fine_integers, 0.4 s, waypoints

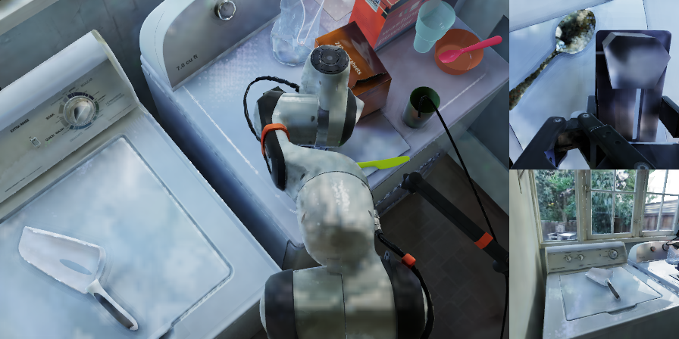R 521 -467 63, 1 0 -100, 91 -43 1, 59. Camera 216 -5 1295, 25 -24 -94, -68 -73 0
52123,-46673,6329,26479,16819,186,5943

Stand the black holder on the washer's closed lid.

51522,-46528,8258,26541,16802,-54,1903
